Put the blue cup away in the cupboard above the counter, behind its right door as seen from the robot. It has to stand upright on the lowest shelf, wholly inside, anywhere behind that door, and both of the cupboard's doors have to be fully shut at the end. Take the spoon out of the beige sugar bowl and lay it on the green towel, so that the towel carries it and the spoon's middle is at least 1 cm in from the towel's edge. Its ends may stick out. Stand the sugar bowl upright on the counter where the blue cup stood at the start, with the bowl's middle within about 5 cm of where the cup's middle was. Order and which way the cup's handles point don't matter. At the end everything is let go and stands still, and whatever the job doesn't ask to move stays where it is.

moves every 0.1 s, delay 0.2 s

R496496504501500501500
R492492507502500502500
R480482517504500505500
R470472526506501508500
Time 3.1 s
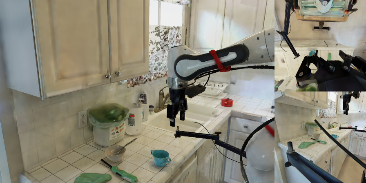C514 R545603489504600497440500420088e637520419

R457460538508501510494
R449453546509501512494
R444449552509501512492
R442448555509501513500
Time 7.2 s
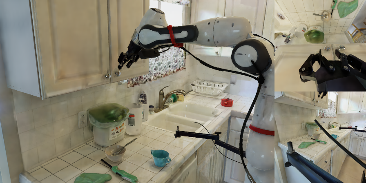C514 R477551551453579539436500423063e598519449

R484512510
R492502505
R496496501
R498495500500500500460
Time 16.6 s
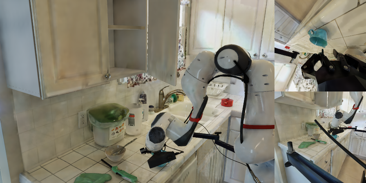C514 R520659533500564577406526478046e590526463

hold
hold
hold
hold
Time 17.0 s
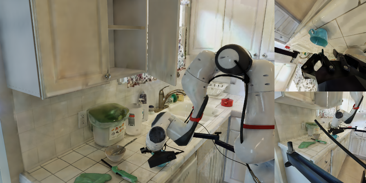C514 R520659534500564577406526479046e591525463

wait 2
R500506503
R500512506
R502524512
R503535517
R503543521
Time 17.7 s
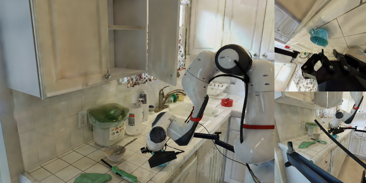C514 R521661535499563578406526478046e590527466

R500547524
R496536520
R493525515
R492514510
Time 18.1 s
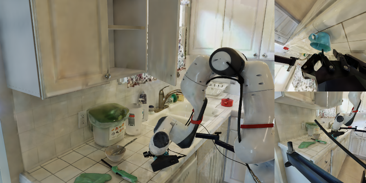C514 R524671539499565576406526477046e588530472

R492507507
R493504507503501500460
R494503506503501500460
R494504504502501500460
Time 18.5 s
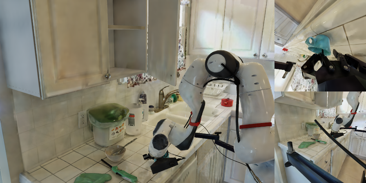C514 R524672541499565576406525478038e587533476

R495504501501501500467
R496503500501500500476
R498501499500500500485
R500493500500500500491
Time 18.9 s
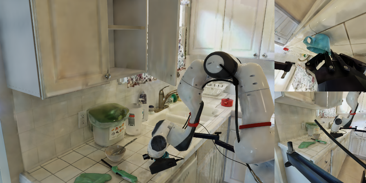C514 R522673542500563577406526479009e586534477

R501487501500500500491
R502471502500500500491
R503456503
R503434504
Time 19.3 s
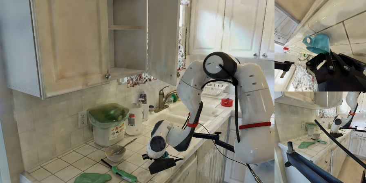C514 R521671542500563578406525479009e587532474

R502418504499497499491
R500407504499494499491
R498402502499492499491
R495404499499490498492
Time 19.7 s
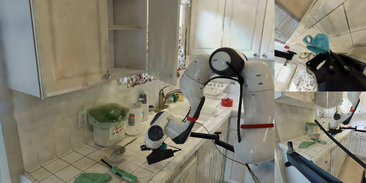C514 R517651546498563578406524478008e592526464

R491407497500488498492
R486410497500486498492
R483412498500485499492
R479412501501485499492
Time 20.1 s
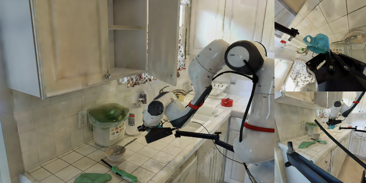C514 R511625547490563577409525468008e599519449

R477412503501484500492
R474412503501484500492
R473412503501484500492
R473411505502484500492
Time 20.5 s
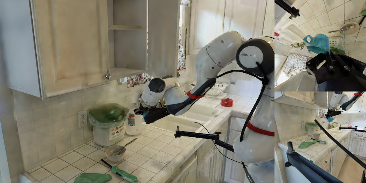C514 R504604548481563575413525457008e603517440

R474410507502485501492
R477409511503486501492
R479409515503486501492
R483411519503488501492
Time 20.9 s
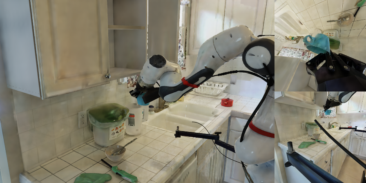C514 R495576551470563572420525445008e606517436

R487413521503490501492
R491424521503492501492
R492434520502493500492
R493451517501495500492
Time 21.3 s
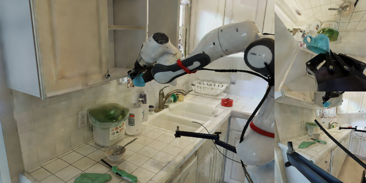C514 R492552557463560571425525439008e606517437

R494463514501496500492
R495476509501497500492
R497484505
R498488502
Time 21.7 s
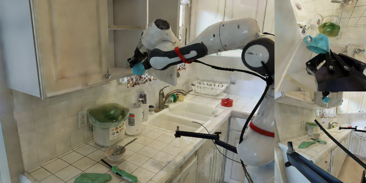C514 R491544560461560570426526437008e606517439

R500489501
R501489501
R502490501
R502493500
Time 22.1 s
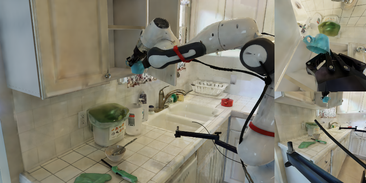C514 R490543561460560570427526437008e605517440

R501497500
hold
hold
hold
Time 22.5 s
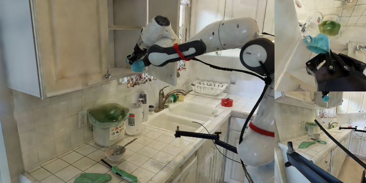C514 R490541561460559570428526436008e605517441

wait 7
R497501504
R492502509
R481503521
R470504533
R455504548
R444505559
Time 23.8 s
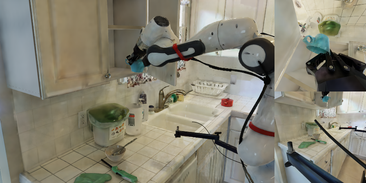C514 R489542564460560569427525436008e602518445

R438505565
R436505567
R443504559
R451502551
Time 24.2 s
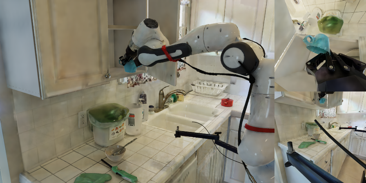C514 R474545580460561568428525435008e591525461

R462501539
R471499531
R476500525
R480501521
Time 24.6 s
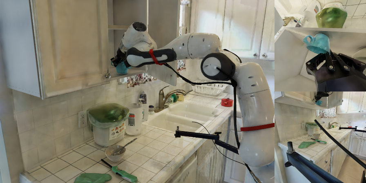C514 R465548589460561568428525435008e581534472

R486500517
R491499513
R495499511
R497499509
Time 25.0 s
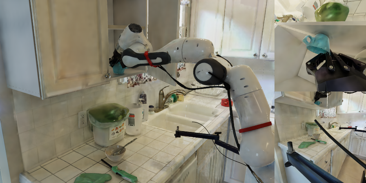C514 R460549593459561568428525435008e577539476

R498499508502501499523
R498499507502501499523
R498498506502501500522
R499499504501500500513
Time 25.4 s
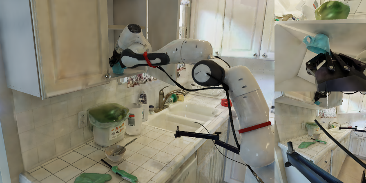C514 R460549594460560569428526436022e576540477

R500499503500500500505
R500500501
hold
hold
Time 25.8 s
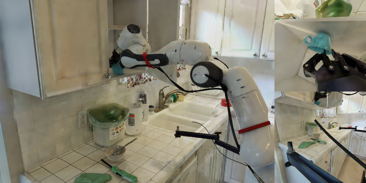C514 R460548595460560570428526436031e575541478

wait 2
R503495494501500501500
R506490489501499502500
R513479477503499503500
R520470466505498505500
R532468456504500506500
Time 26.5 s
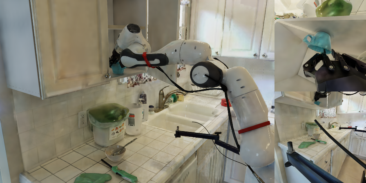C514 R459545593458558570428527436031e577538475

R544472451501502506500
R562484447495509504494
R576495443489514504494
R585505439485516502492
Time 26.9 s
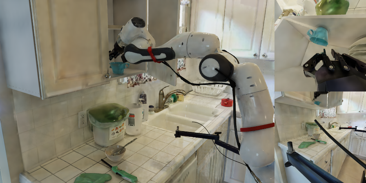C514 R465534583456554572427525437030e584530467

R590512434482516501500
R589516430482512499492
R587518427482508498500
R582520425483502496493
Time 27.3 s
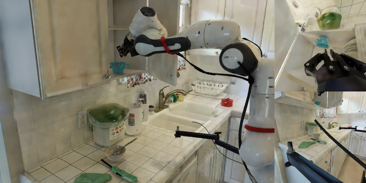C514 R486531564466565568418515445019e599520449

R578521423484497495500
R574521422485493494492
R572521421485491494500
R569521421485489494494
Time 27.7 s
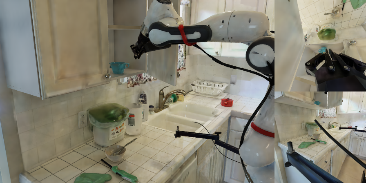C514 R505533543469577556420510441011e613517432

R567520421486489494500
R566520424486488494494
R565520426486488495500
R564519442488486497493
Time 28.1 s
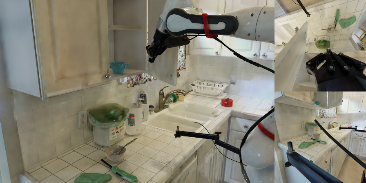C514 R520535523470586542427508432007e626518421

R562518458491485500500
R562518487494483504500
R561518508497480508500
R559518531500478512500
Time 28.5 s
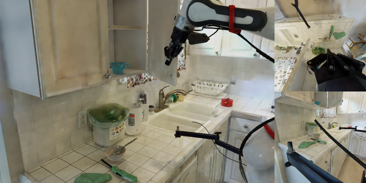C514 R538536510468590529439504421000e639522414

R556517545502477514500
R550515553503477516500
R545513555505477517500
R528510551504480516500
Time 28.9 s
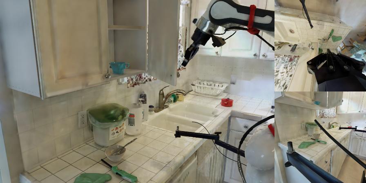C514 R559539522454586521458500409000e650526415

R513506547504484514500
R491501545503489510500
R475498546503493507500
R468498540502497504500
